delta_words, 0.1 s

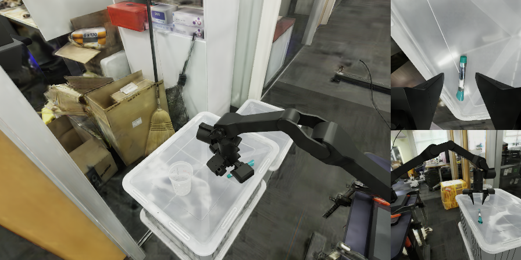R 109 662 455, 18 98 8, -52 3 85, 50. Camera 729, -3 70 71, 100 5 0

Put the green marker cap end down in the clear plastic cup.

R up 1 tipaway 0 close 4
